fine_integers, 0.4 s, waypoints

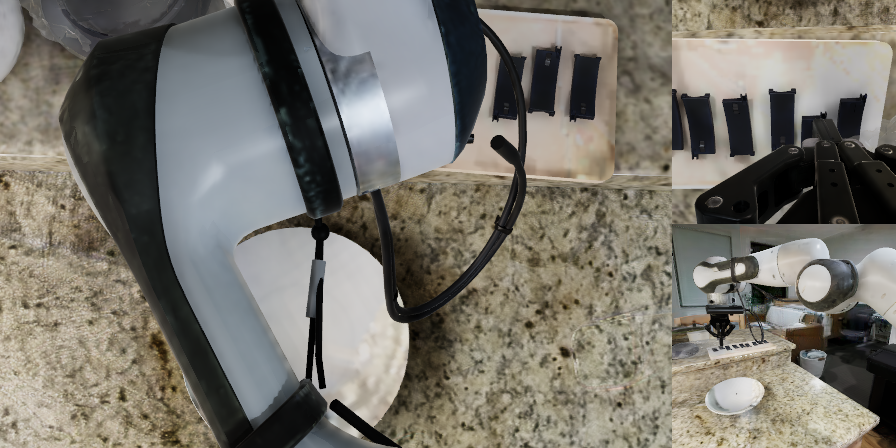R 749 254 166, 2 1 -100, 5 100 1, 2. Camera 554 222 803, 12 1 -99, 3 -100 -1
74890,25363,16587,785,31182,169,192

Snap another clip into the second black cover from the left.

74869,25139,16432,741,31150,12,83
